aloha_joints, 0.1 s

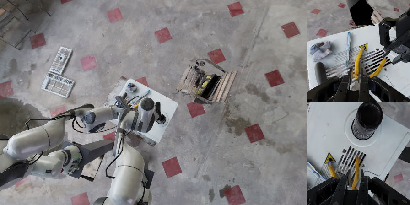R joints 15 0 -8 -131 6 125 75, 482 -197 389, -11 6 -99, -95 -31 8, 28. L joints 8 8 -42 -140 3 179 -4, 499 -87 388, 40 -39 -83, -57 -82 11, 22. Camera 427 -285 1432, 15 5 -99, 31 -95 0
[0.135, 0.147, -0.739, -2.443, 0.055, 3.123, -0.072, 0.25, 0.270, -0.006, -0.134, -2.284, 0.105, 2.186, 1.316, 0.32]

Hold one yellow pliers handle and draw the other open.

[0.388, 0.068, -1.030, -2.473, -0.223, 3.078, 0.149, 0.25, 0.266, -0.033, -0.135, -2.250, 0.091, 2.121, 1.325, 0.32]
